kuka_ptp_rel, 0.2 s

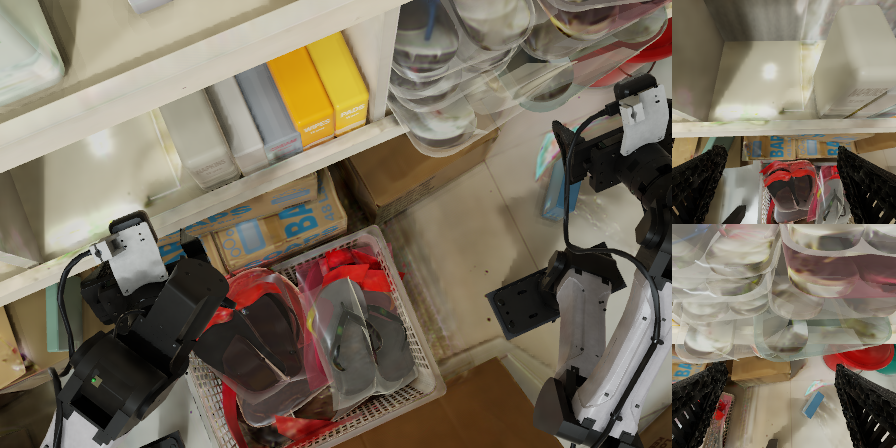R joints -44 40 67 -69 -35 -28, 191 -416 650, 83 0 -55, -1 -100 -1, 94. L joints -60 83 96 -74 -37 -48, 251 152 651, 72 -2 -70, -3 -100 -1, 94. Camera 56 -10 1558, 15 -6 -99, -40 -92 0

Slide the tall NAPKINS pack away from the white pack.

L: PTP_REL {A1 -1.85, A2 4.04, A3 3.55, A4 -0.17, A5 -1.15, A6 -1.49}
